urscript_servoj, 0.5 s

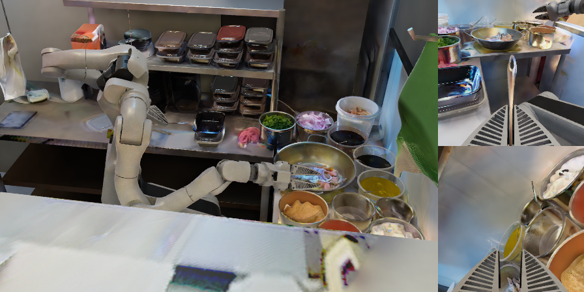R joints -83 -14 9 -132 83 -22 -40, 622 -265 201, 97 4 -26, -19 -55 -81, 31. L joints 168 -6 -49 -136 -35 -21 -67, 95 288 148, 71 -52 -47, -56 -83 7, 5. Camera 105 -1482 1219, 11 82 -56, 99 -13 0
servoj([-1.4571, -0.2424, 0.1643, -2.3068, 1.4480, -0.3854, -0.6914]) # right
rq_move(190) # right
servoj([2.9273, -0.0979, -0.8566, -2.3743, -0.6097, -0.3602, -1.1618]) # left
rq_move(243) # left

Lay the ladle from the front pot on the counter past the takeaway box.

servoj([-1.2650, -0.1722, 0.0759, -2.1529, 1.2526, -0.3174, -0.8111]) # right
rq_move(188) # right
servoj([2.9449, -0.1323, -0.8925, -2.3100, -0.5408, -0.3701, -1.1315]) # left
rq_move(255) # left
